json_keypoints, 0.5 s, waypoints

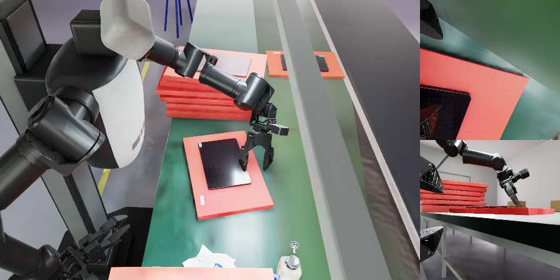R 17 -108 14, 64 77 0, 0 0 -100, 50. L 461 137 20, -9 -56 -83, -83 -42 37, 92. Camera 341 -747 1013, -4 73 -68, 100 6 0
{"right": {"points": [-60.4, -199.7, 14.2, 16.7, -107.6, 49.1, 16.7, -107.9, -21.3]}, "left": {"points": [471.9, 204.0, 118.8, 414.7, 113.6, 40.6, 507.5, 161.0, -1.4]}}

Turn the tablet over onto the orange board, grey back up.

{"right": {"points": [-60.4, -199.7, 14.3, 16.7, -107.6, 48.9, 16.8, -107.9, -21.1]}, "left": {"points": [472.6, 202.9, 112.7, 415.3, 112.6, 34.4, 508.1, 160.2, -7.6]}}
